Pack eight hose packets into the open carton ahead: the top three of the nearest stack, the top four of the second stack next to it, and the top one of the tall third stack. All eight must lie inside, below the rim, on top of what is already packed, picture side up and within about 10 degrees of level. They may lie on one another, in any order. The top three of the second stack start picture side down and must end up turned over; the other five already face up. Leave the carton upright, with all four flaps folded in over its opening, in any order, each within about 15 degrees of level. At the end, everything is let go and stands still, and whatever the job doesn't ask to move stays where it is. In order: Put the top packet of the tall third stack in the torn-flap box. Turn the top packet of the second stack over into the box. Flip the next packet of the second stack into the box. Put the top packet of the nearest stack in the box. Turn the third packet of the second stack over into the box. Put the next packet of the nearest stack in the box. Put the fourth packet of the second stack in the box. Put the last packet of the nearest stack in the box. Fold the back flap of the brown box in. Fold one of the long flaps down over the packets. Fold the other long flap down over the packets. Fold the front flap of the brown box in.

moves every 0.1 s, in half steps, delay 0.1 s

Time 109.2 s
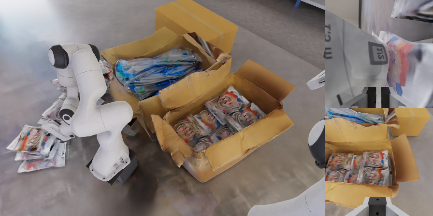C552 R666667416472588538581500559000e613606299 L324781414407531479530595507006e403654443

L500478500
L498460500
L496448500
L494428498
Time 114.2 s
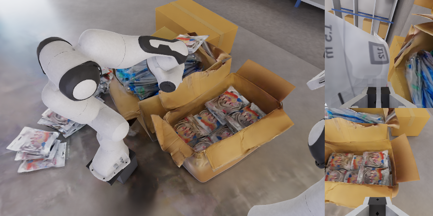C552 R666667416472588538581500559000e613606299 L528670470525513596511598484006e436602364

L632512458506530510495
L628522456506530510495
L620534462504528510495
L616544465504526510495
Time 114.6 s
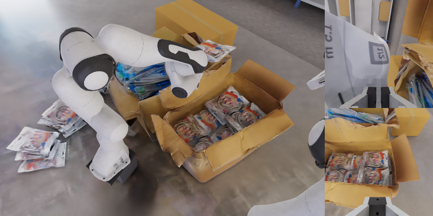C552 R666667416472588538581500559000e613606299 L555673460545512588500599487006e447602374

L609558467502524510495
L603566469502522510495
L591580480499518512495
L586588488497516512495
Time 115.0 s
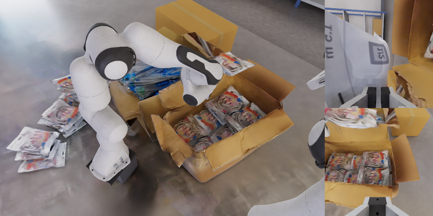C552 R666667416472588538581500559000e613606299 L577686453559515580489599489006e462605387

L572600499495512512495
L562608505495510512495
L549614512495508512495
L545618518494506510495e572564551
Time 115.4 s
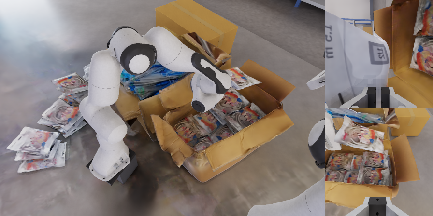C552 R666667416472588538581500559000e613606299 L591712453563526573478596486006e479617402

L535618524494502510495e568568545
L533616522494502508495
L525608523494502506495
L519604525496500506495
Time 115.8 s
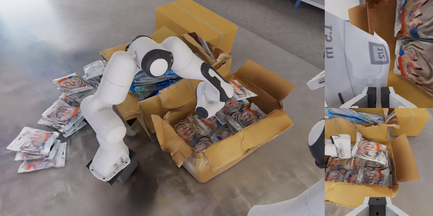C552 R666667416472588538581500559000e613606299 L597736458562533571471594482006e491631412

L517590519
L517580513
L512558507
L508544508
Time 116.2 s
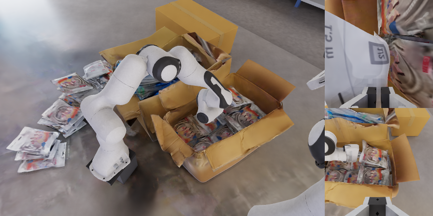C552 R666667416472588538581500559000e613606299 L599752461561535572469593481006e497642417

L508522504500502498514
L506516502
L502514498498502500525
L500510498500500500512e511504487
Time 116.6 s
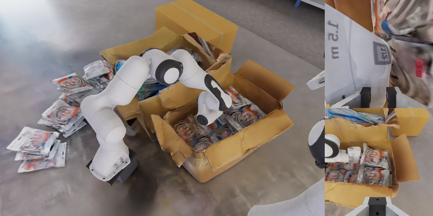C552 R666667416472588538581500559000e613606299 L600757462561534571470593481021e500647418

L500510498500500500532e511502485
L500512496498500500524
L500516496498500500534
L498520500498500500518
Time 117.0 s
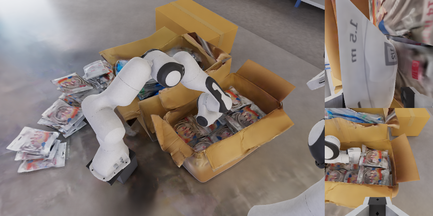C552 R666667416472588538581500559000e613606299 L600759461561534571470594481059e501648417

L498522500500502500516
L498518498
L500510498
L500504498e508500490
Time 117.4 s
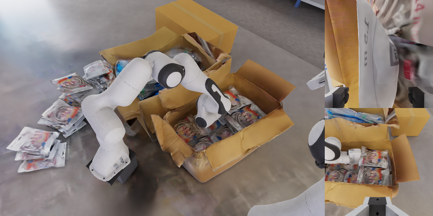C552 R666667416472588538581500559000e613606299 L599762461562534571470593482075e502650417

Le506500490
hold
hold
hold
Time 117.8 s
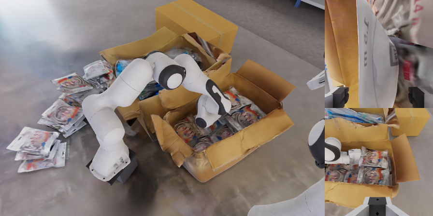C552 R666667416472588538581500559000e613606299 L600762461562534571470594482075e503650416

hold
hold
hold
L494500492
L487500485498498500500
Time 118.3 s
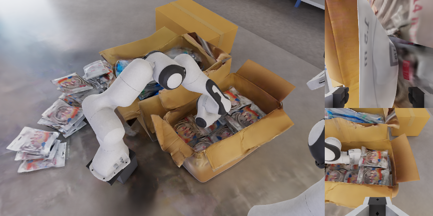C552 R666667416472588538581500559000e613606299 L599762461562534571470593481075e503649416

L477500471
L470498463
L468478461
L468458467
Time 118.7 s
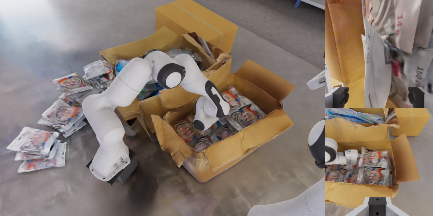C552 R666667416472588538581500559000e613606299 L595762455561535571469593480075e501645414

L471434479498500498500
L469428485494500494500e465432472
L468420493490498492500e455430474
L466412498488498491500
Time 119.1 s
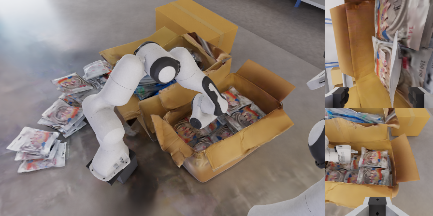C552 R666667416472588538581500559000e613606299 L589749451562535570472593477075e495633409

L464404502485496489500
L460402508485496487500
L458398510485494487500
L458396510485494487500
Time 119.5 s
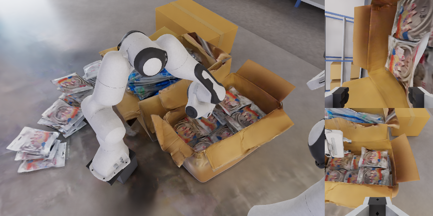C552 R666667416472588538581500559000e613606299 L582728452563536568482593467075e482619403

L455394514485492485500
L453394518487490485500
L447400520489490486500
L445404521489488486500
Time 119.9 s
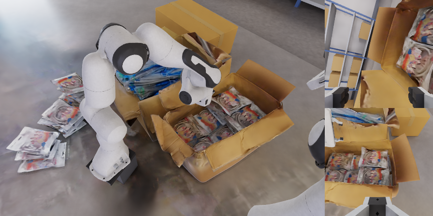C552 R666667416472588538581500559000e613606299 L573705455563536569495590457075e467608394

L439410525489486484500
L435414529491484486500
L429424531493484488500
L425430533495482488500
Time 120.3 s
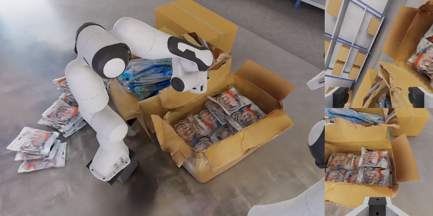C552 R666667416472588538581500559000e613606299 L561686461559534573510587452075e453603384

L418446538498480490500
L412458540500478492500
L402476545502476496500
L398484545504476498500
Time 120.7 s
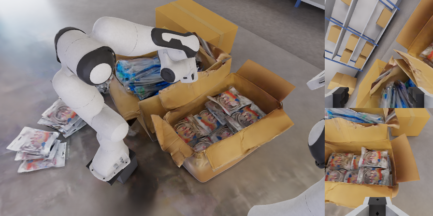C552 R666667416472588538581500559000e613606299 L543675470550531581523585453075e443601375

L392498545504474500500
L388504543504472500500
L382512541504470502500
L380516538504470504500
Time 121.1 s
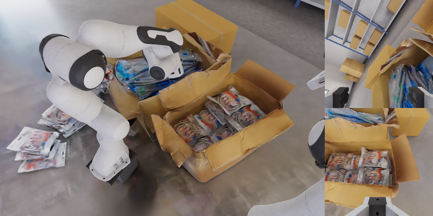C552 R666667416472588538581500559000e613606299 L520674479533529590532586461076e437601368

L375524534502470506500
L373528530500470506500
L369532524500468506500
L367534520500468506500
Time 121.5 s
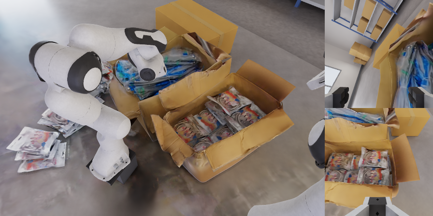C552 R666667416472588538581500559000e613606299 L493679487511528595537588469076e434602364

L366538512498468508500
L364540506494468508500
L366542498494468508500
L364544494494468508500
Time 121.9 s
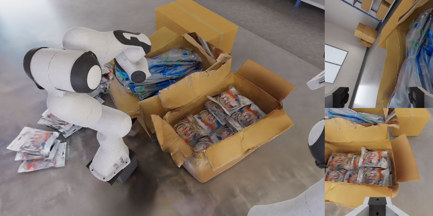C552 R666667416472588538581500559000e613606299 L464687489487531594539589476076e433603361

L367550486492468506500
L369550482490470506500
L373556476490470506500
L375560474490470506500
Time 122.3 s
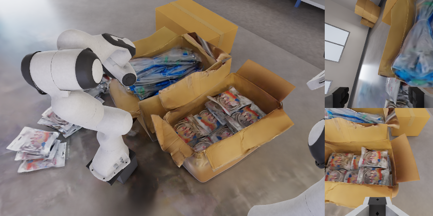C552 R666667416472588538581500559000e613606299 L436698485464536586540589480076e433603362

L382570469488468507500
L388574469488470507500
L394580465490470506500
L398582461490470504500
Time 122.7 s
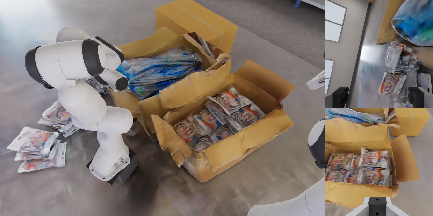C552 R666667416472588538581500559000e613606299 L411712478443540572541589482076e434602371

L402584458490472504500
L406584458490474504500
L408586456490476504500
L414588456490476502500
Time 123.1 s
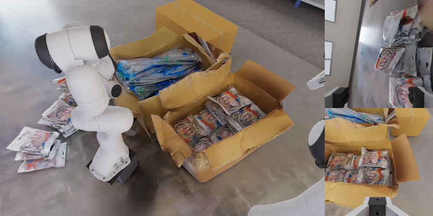C552 R666667416472588538581500559000e613606299 L391730468428544554542589484076e433603391

L418584456492478502500
L420584456492478502500
L428580455494480500500
L432578457494482500500
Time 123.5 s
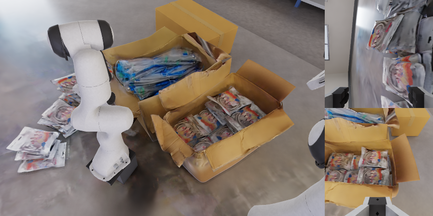C552 R666667416472588538581500559000e613606299 L374748457420546538544589485076e431611414

L438570461494484500500
L442566463496486502500
L453556470498490500500
L461550474498492500500
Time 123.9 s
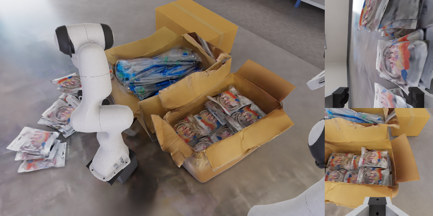C552 R666667416472588538581500559000e613606299 L362762448416547526545588487076e426623430

L475534483498494500500
L482522491
L494508498
L498504498
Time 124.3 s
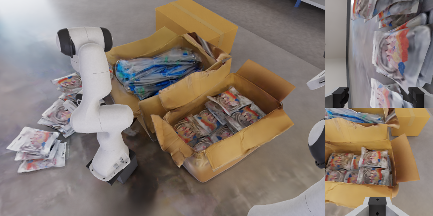C552 R666667416472588538581500559000e613606299 L357768445415547522546588488076e423629436

hold
hold
L498510502
L498518502502502504500
L498544502502504510500
